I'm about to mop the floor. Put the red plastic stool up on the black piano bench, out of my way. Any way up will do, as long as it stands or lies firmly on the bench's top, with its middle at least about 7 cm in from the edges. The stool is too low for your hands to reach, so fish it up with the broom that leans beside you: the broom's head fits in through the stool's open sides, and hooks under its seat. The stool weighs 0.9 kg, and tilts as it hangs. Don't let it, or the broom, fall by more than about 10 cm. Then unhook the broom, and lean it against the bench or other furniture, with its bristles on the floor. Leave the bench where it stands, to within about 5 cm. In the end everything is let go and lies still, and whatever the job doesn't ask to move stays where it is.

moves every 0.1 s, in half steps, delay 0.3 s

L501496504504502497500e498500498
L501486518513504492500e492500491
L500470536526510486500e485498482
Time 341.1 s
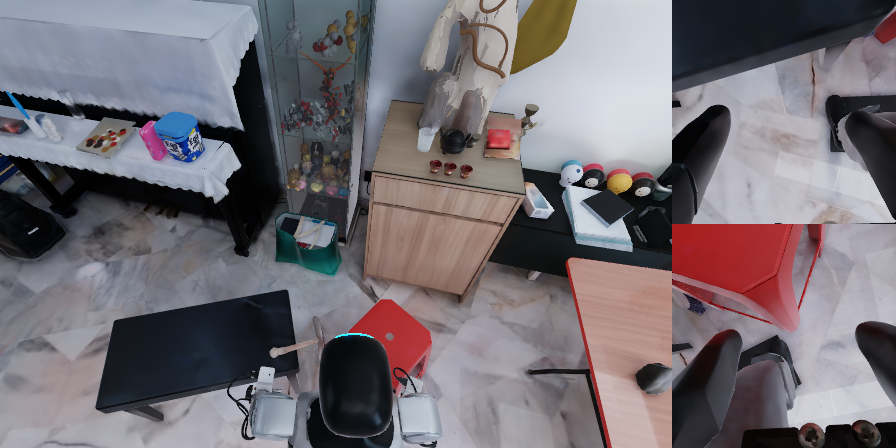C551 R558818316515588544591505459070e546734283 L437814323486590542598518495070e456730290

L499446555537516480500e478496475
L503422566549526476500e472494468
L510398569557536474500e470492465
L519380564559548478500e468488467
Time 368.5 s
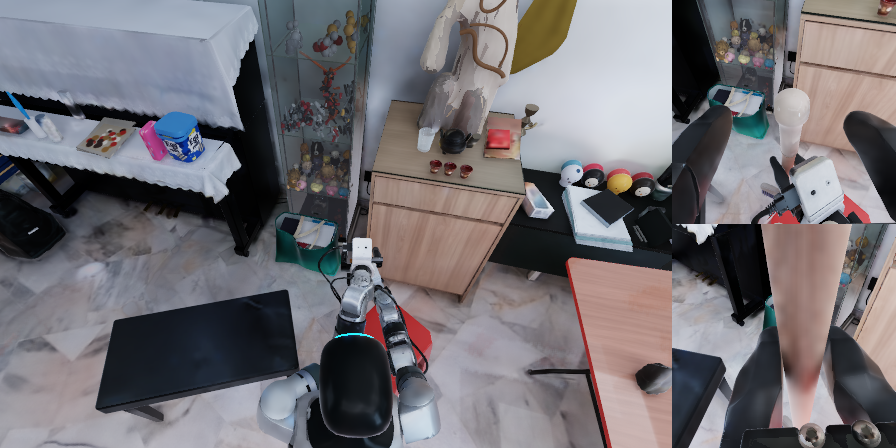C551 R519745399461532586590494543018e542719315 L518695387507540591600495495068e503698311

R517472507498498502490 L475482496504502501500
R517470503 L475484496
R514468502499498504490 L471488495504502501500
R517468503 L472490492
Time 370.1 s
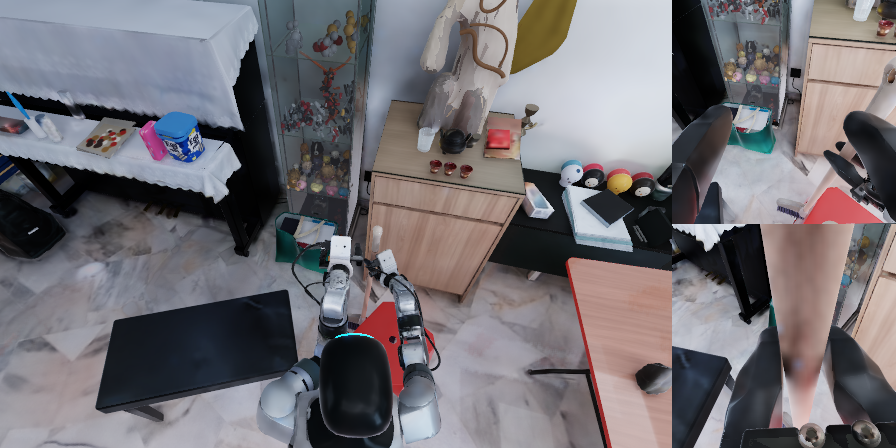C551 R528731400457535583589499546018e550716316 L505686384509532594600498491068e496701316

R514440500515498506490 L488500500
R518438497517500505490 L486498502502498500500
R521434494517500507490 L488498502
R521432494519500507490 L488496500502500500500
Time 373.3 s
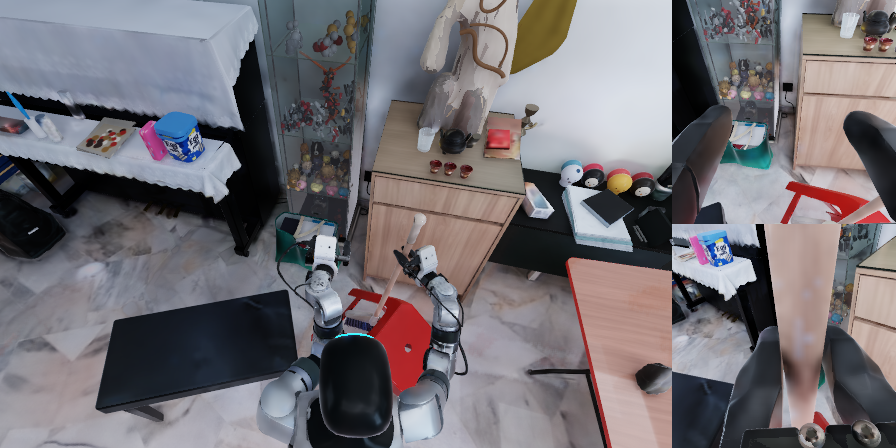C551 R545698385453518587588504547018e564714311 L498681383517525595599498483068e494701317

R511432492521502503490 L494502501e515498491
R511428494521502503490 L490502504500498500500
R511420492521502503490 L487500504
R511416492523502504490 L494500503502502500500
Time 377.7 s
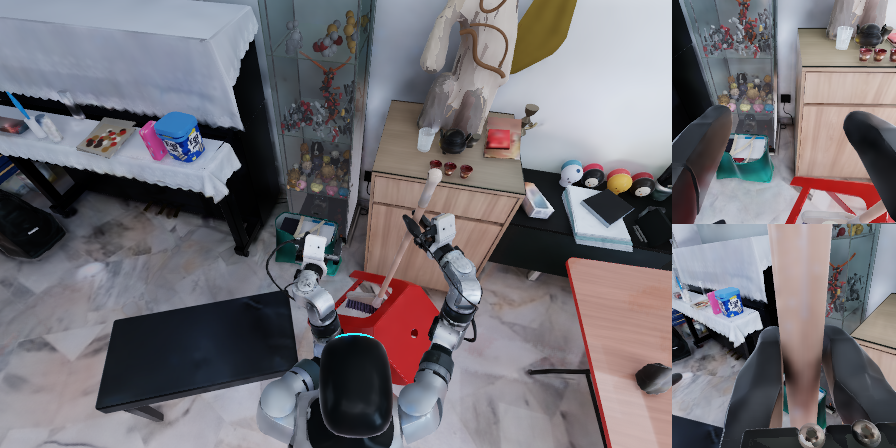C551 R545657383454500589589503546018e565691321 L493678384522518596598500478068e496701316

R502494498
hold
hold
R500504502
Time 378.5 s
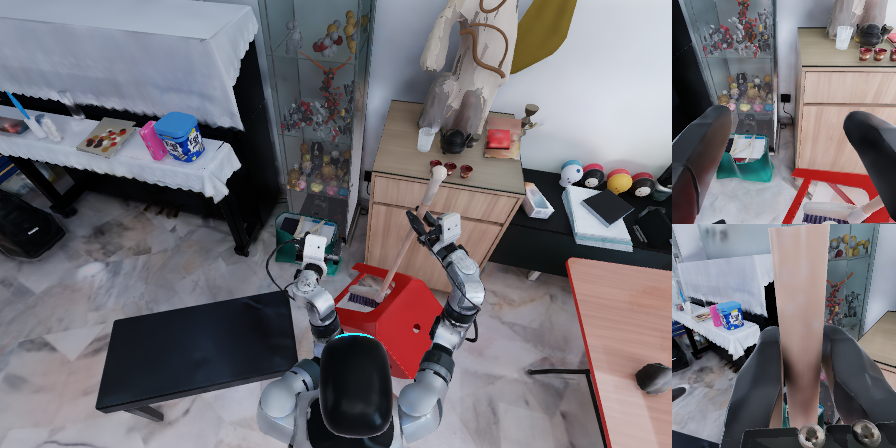C551 R546652382454493588589501546018e565690321 L493678384522518596598500478068e496701316

hold
hold
hold
hold
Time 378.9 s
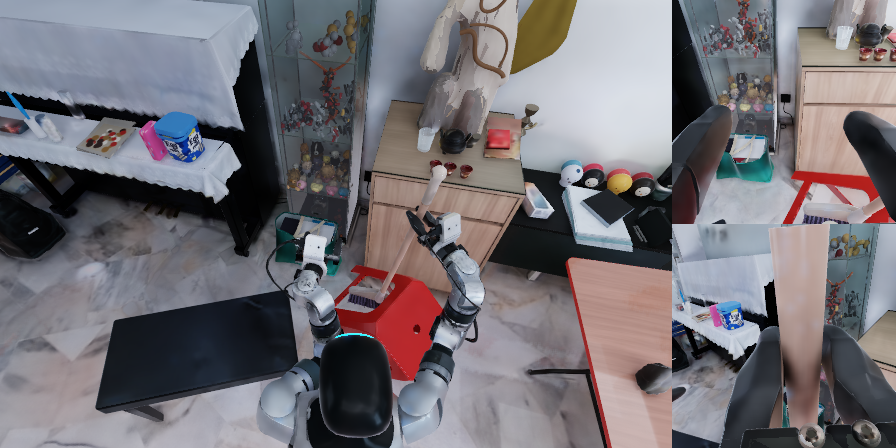C551 R546652382454493588589501546018e565690321 L493678384522518596598500478068e496701316

hold
hold
hold
hold
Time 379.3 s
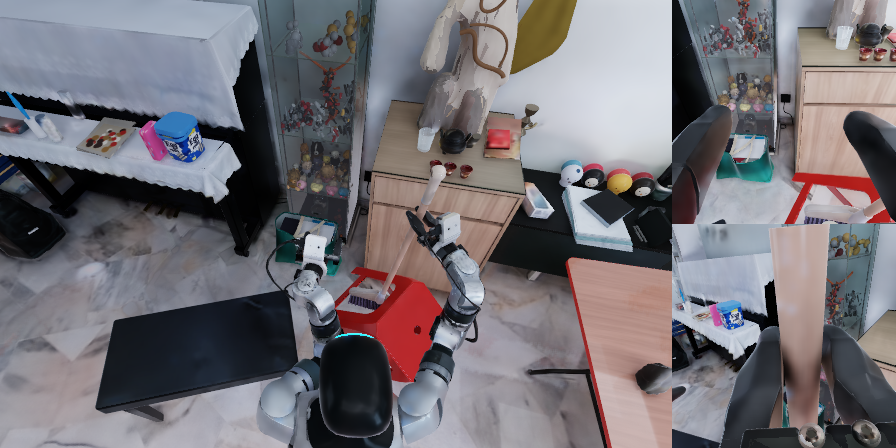C551 R546652382454493588589501546018e565690321 L493678384522518596598500478068e496701316

hold
hold
hold
hold
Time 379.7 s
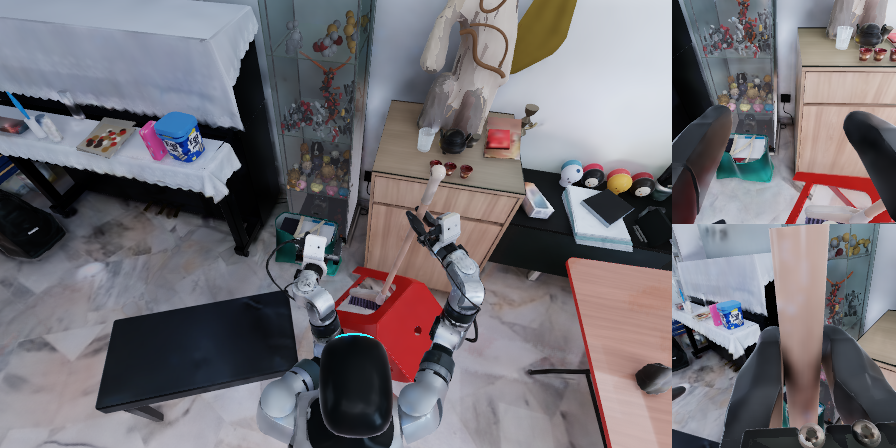C551 R546653382454493588589501546018e565690321 L493678384522518596598500478068e496701316

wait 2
L502498500502502502500e498502500
L504492501505502505500e496502503
L509482503510504509500e494502503
L515470504516504513500e492502503
L521466505521506517500e491504506
L529458505526508520500e487506506
L539450504528510524500e485506507
L549448502533512525500e483506507
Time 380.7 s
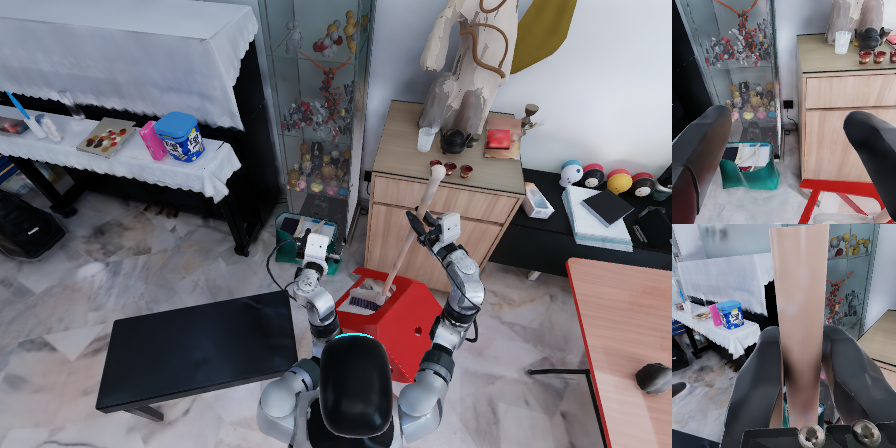C551 R546653382454493588589501546018e565690321 L494675385522514596597506477068e495702317

L558450496535514525500e481510507
L567452491538516524500e479512506
L579454485538518524500e477512506
L585462478538522520500e477512506
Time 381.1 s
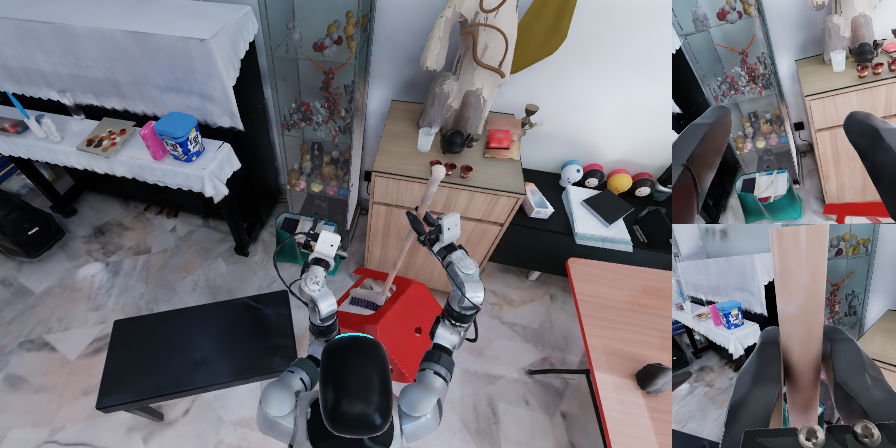C551 R546653382454493588589501546018e565690321 L500668386526501596594524474068e492703318

L591472473535526516500e474514504
L594486466533528513500e472516505
L593500462528530508500e472516503
L590516458521532503500e470516501
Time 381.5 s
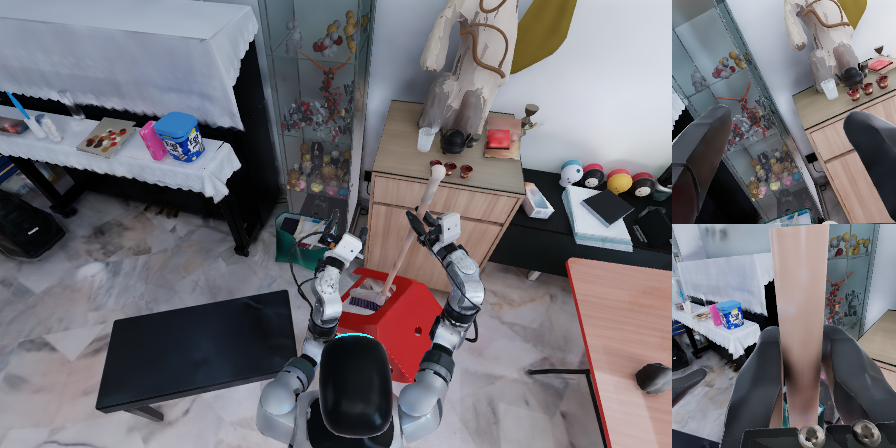C551 R546653382454493588589501546018e565690321 L513661384538484591586544472068e487705319

L584528457514532498500e470516501
L572540459507530495500e469516499
L560552461498528490500e469516497
L547562468492526487500e469516497
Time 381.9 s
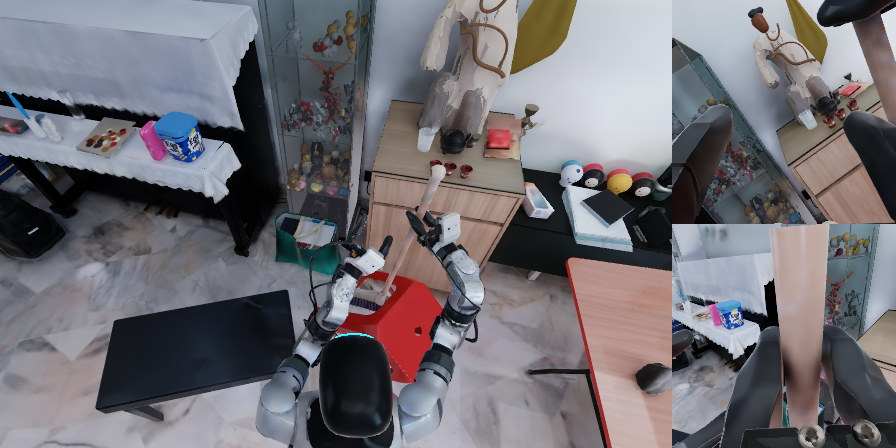C551 R546653382454493588589501546018e565690321 L529662378554474580576555466068e482708320

L534568474483520483500e469514495
L521574482477516482500e471514495
L509578490470510481500e473512494
L496580499466504481500e473512494
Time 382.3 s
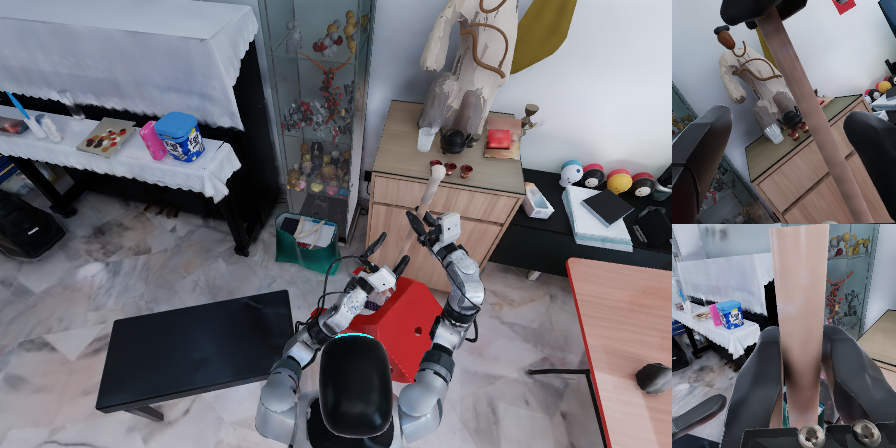C551 R546653382454493588589501546018e565690321 L540674371566473570571552453068e476711320

L486580502464496482500e475510494
L479580508464492482500e476510492
L471578511465488484500e478508491
L466572514465486486500e481508493
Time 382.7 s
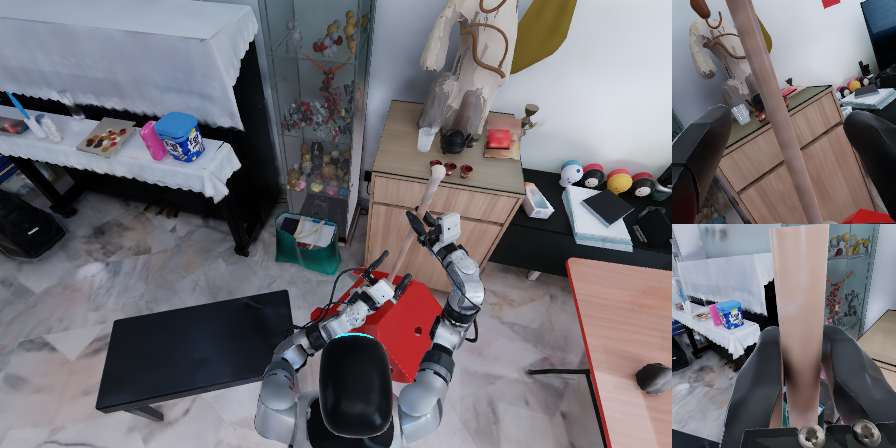C551 R546653382454493588589501546018e565690321 L543691369569481570571538441068e470713318

L464562512470484489500e483506493
L465552512474484490500e485506494
L467540512478484491500e489504496
L474526513484486490500e491502497
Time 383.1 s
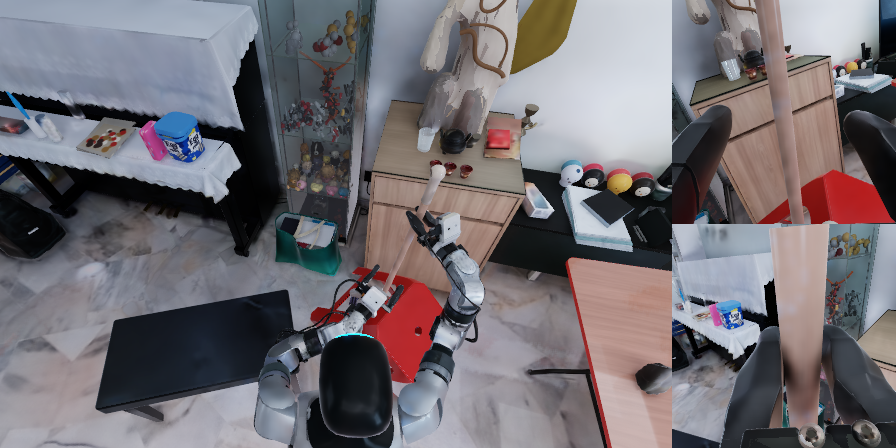C551 R546653382454493588589501546018e565690321 L539708370564494577576521439068e466715317

L482510511490490491500e496502499
L488494510497494492500e498500498
L489486510501494494500
L491482510503496493500
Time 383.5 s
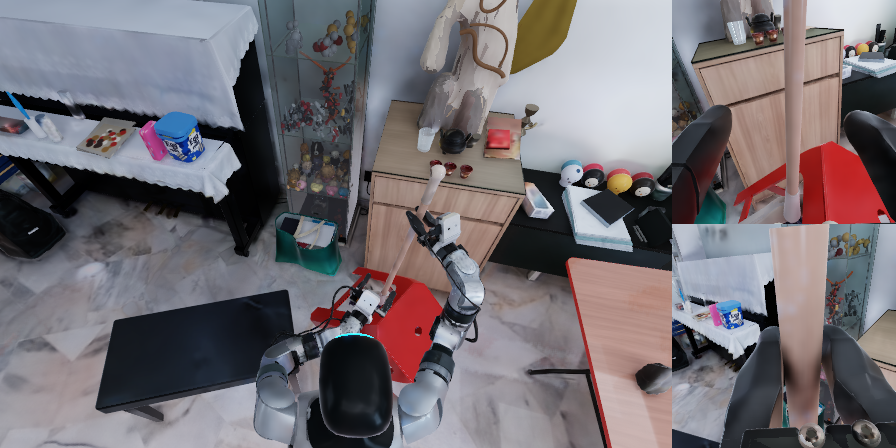C551 R546653382454493588589501546018e565690321 L534718370558504581580512442068e464716316

L493480509503496493500
L493480509503496493500
L493480509503496493500
L493482509503496495500
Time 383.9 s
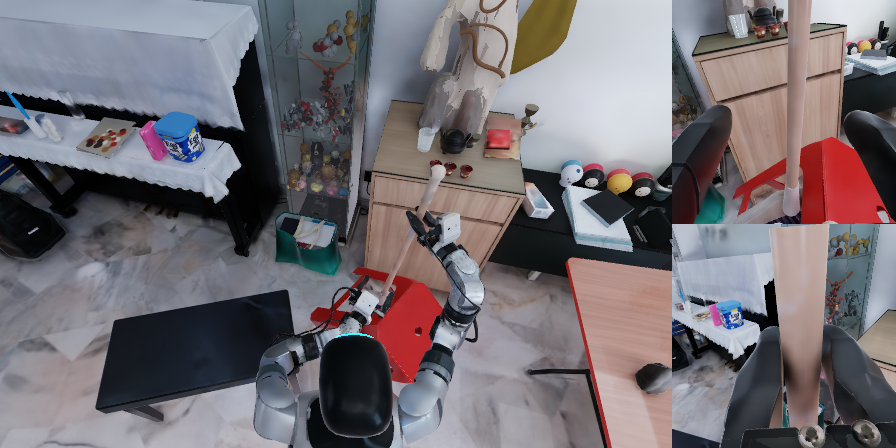C551 R546653382454493588589501546018e565690321 L534719370557505582581511442068e464716316

L497486505
L498492502
L500494500
hold
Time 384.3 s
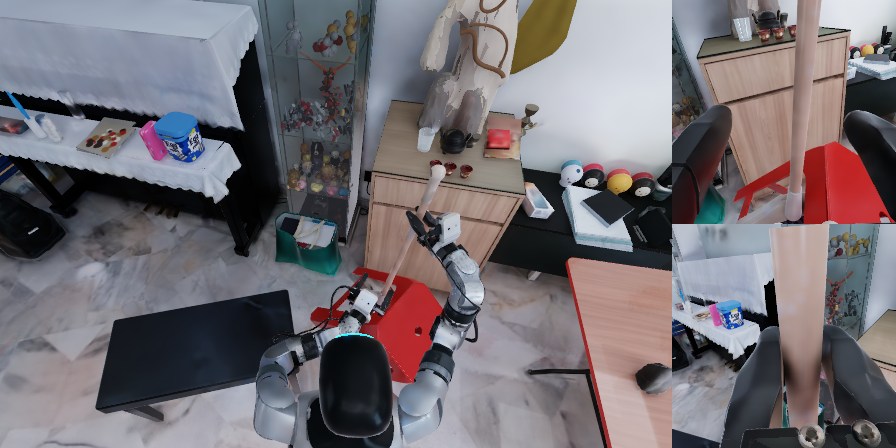C551 R546653382454493588589501546018e565690321 L533718371556503583582510444068e464716316

hold
hold
hold
L517496517500498500500
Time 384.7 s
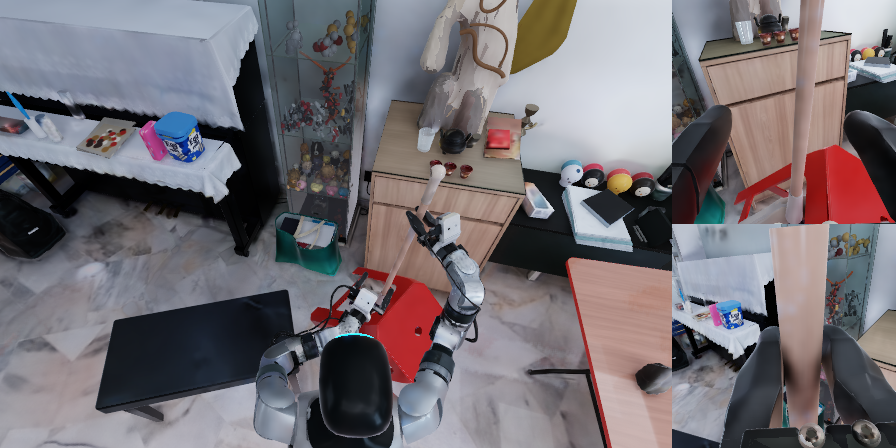C551 R546653382454493588589501546018e565690321 L533717372556502583582509444068e464716316

L534492535500496500500
L545492551498494500493
L540494556498492502493
L528500546498492502495
L519502541498492502490
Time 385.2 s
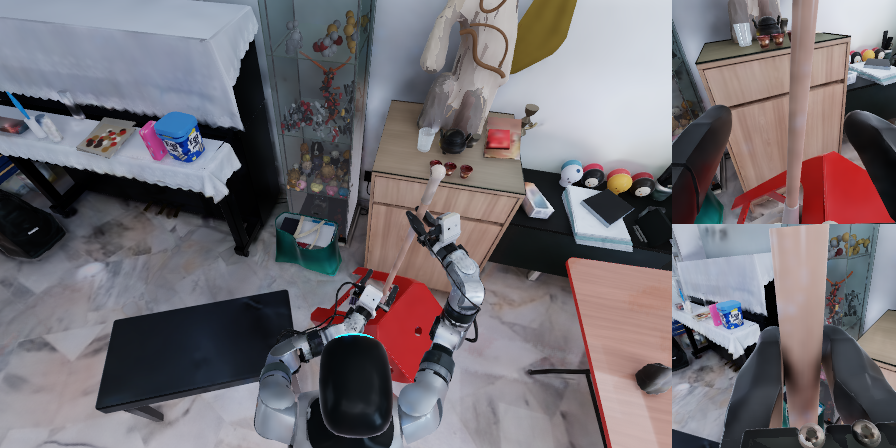C551 R546653382454493588589501546018e565690321 L537715374555502583583509445067e469715317

L518500534500494500491
L519496529500496500495
L513498526
L512498520
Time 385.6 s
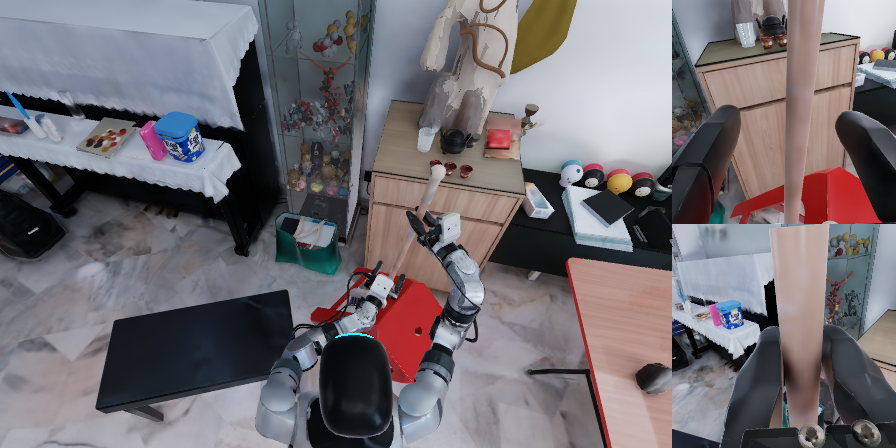C551 R546653382454493588589501546018e565690321 L544714382552503585585509448056e479711319

L506500513
L506500511500498500492
L508496509502498500492
L510496509502498502495
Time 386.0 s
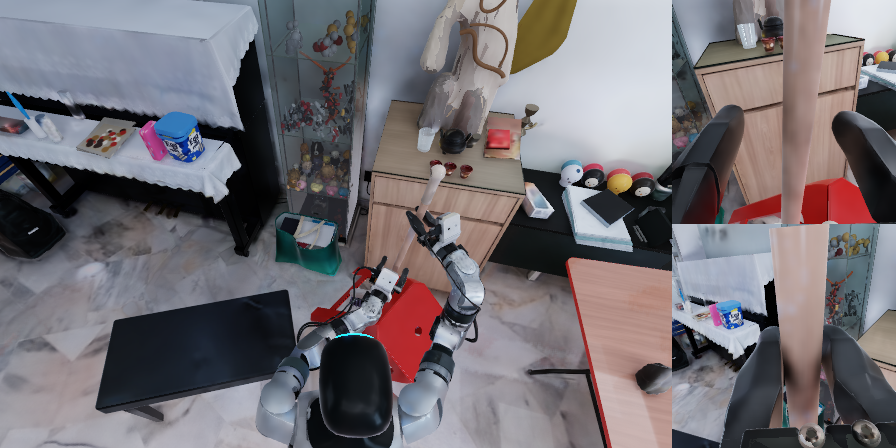C551 R546653382454493588589501546018e565690321 L547714385551503586585509449053e485708319

L508496511
L508498509
L506498509
L503498506500500500460
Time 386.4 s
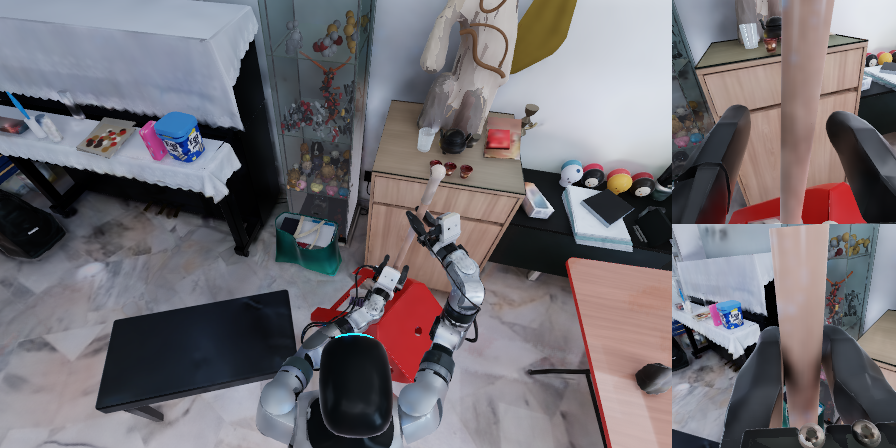C551 R546653382454493588589501546018e565690321 L548713387550503587586509450045e489706318

L503498504502500500460
L502498502502500500469
L498498502502500502483
L498498500502500502483
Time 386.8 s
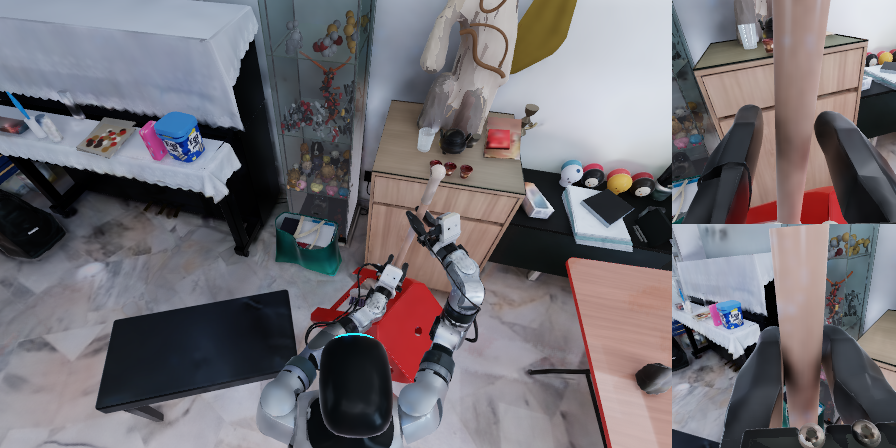C551 R546653382454493588589501546018e565690321 L549713388550503587586509450024e492704317

L500498500502500502483
hold
hold
hold
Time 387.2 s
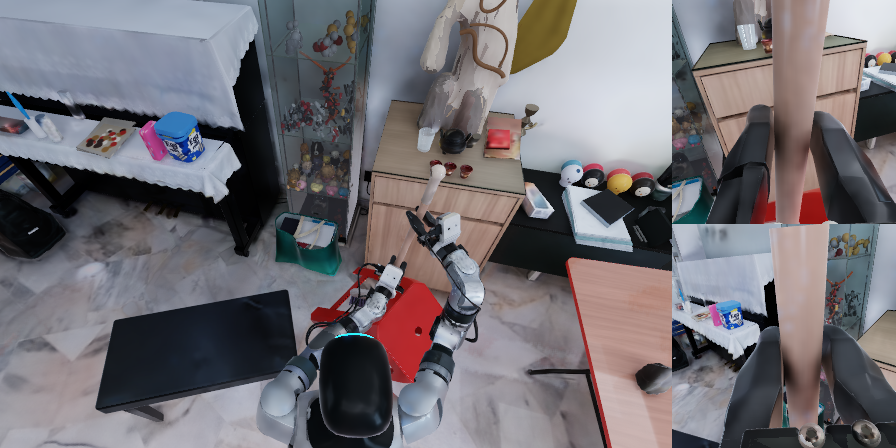C551 R546653382454493588589501546018e565690321 L549713388550503586586508450018e493704317

hold
R500500500500500500540
R500500500500500500540
R499522504490500500540 L502490500
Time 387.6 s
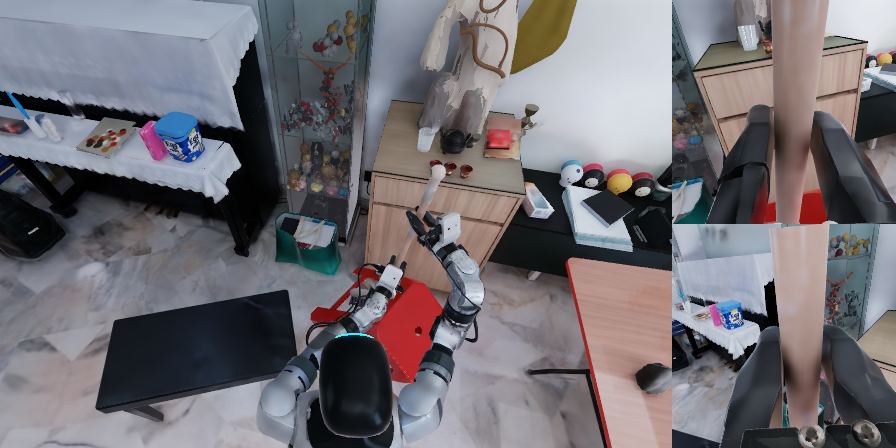C551 R546653382454493588589501546018e565690321 L549713388550502587586509450018e493704317

R496542513482498501524 L512458496511504490490
R496536511486498500510 L513456496511504490490
R497526509488498500500 L519462493509506490490
R499518504492500499500 L515476493505506495490
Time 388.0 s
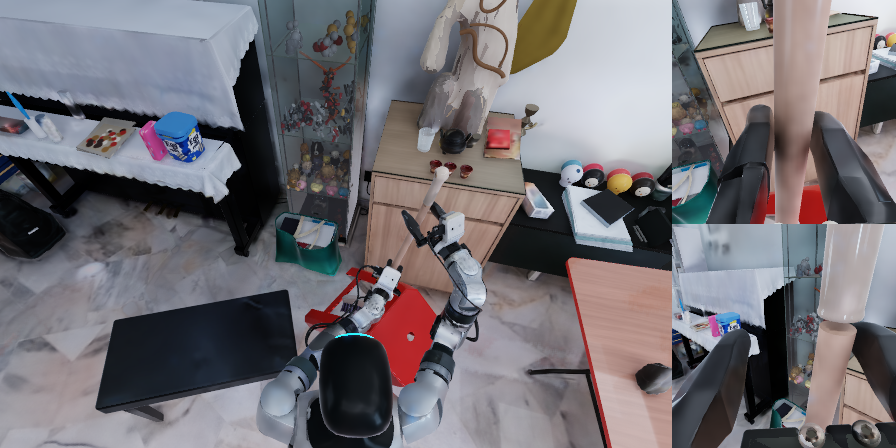C551 R547648381455487588589498546063e565689321 L547719389547510587587511452018e493704317

R498510502 L506488497
hold
R506496489502500502500 L493498505
R511494480504502501500 L491498508
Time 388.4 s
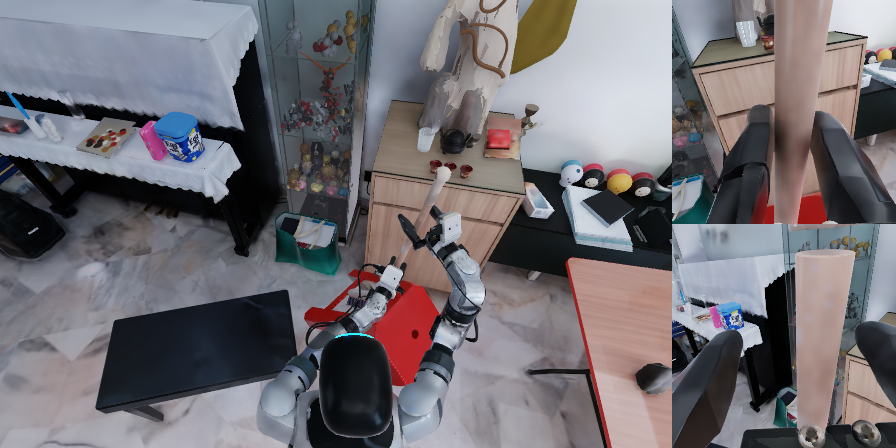C551 R546652382454493588589501546069e565690321 L550714388551504586586509449018e493704317

R518490473505504503500 L493490505
R521488470505504503500 L496484503
R523488470505504503500 L502480500
R523490470504504501500 L502480500
